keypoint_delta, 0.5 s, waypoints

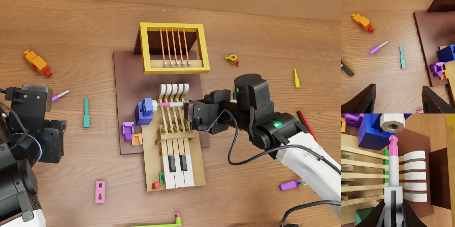R 227 709 240, -55 75 38, -10 -51 86, 17. L -102 608 147, 17 78 60, 99 -15 -8, 49. Camera 860, 22 93 28, 97 -23 0

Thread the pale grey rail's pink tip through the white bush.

R489499498498491514501509484 L500499500505500499496501501
